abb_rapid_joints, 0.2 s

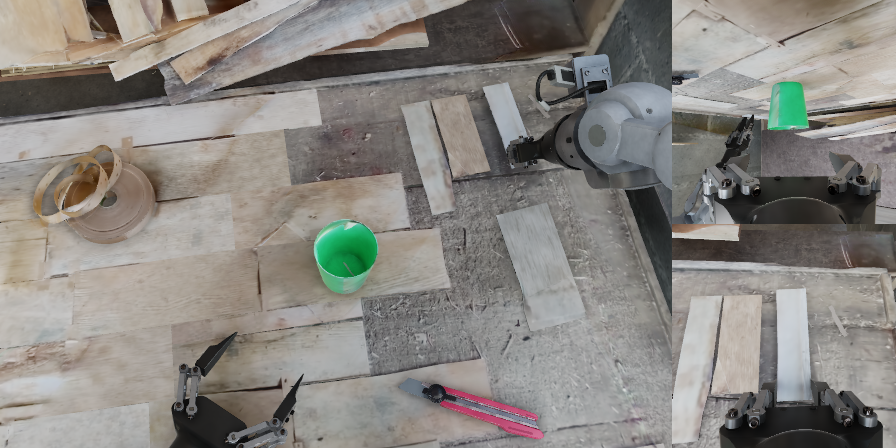R joints -135 -52 66 83 134 -21 14, 631 -272 28, 45 6 -89, 13 -99 0, 38. L joints 68 -10 28 -136 144 18 30, 331 96 131, 79 -56 -26, 58 82 0, 89. Camera 156 31 857, 42 -3 -91, -6 -100 0
T_ROB_R: MoveAbsJ [-134.8,-52.1,66.3,82.7,134.4,-20.5,14.1], vmax, fine, tool0;
T_ROB_R: g_MoveTo 37.7;
T_ROB_L: MoveAbsJ [68.4,-9.8,27.9,-135.7,144.1,18.4,30.2], vmax, fine, tool0;
T_ROB_L: g_MoveTo 89.0;

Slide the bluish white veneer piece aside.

T_ROB_R: MoveAbsJ [-136.9,-53.1,66.5,82.0,134.5,-18.9,14.4], vmax, fine, tool0;
T_ROB_R: g_MoveTo 22.7;
T_ROB_L: g_MoveTo 89.8;
